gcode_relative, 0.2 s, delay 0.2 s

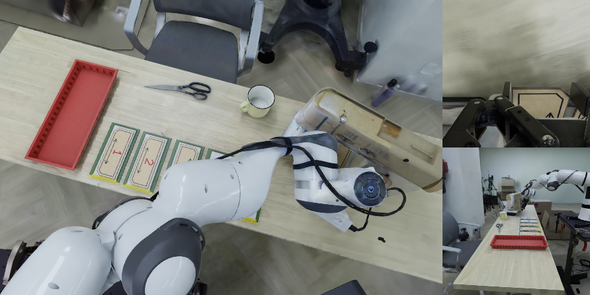R 563 -586 63, 26 -10 -96, 36 93 0, 74. Camera 302 -248 910, 34 1 -94, 21 -98 6

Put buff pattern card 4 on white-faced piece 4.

G91 G1 X5.1 Y-1.3 Z0.7 A0.0 B0.0 C0.0 S74.5
